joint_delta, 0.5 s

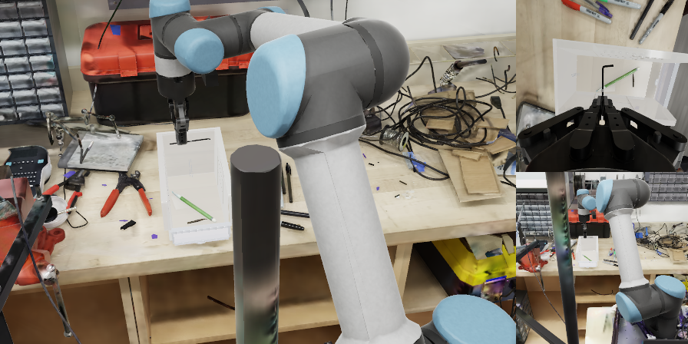R joints -161 -56 71 -105 -90 104, 634 360 168, 0 -1 -100, -100 -8 0, 2. Camera -527 391 899, 80 -14 -58, -17 -99 0

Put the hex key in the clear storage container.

R495504516477500491498
